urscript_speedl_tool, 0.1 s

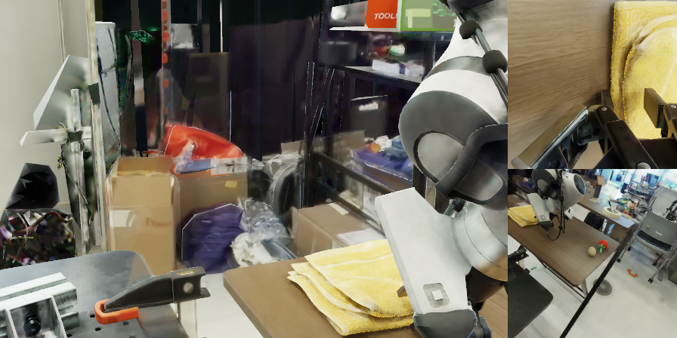R 182 350 638, -23 75 62, -24 -66 71, 37. Camera 376, 0 28 96, 100 0 0

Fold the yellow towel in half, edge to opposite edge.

speedl(in_tool([0.000, -0.003, 0.022, 0.06, -0.02, -0.01]), a=5)
rq_move(218)
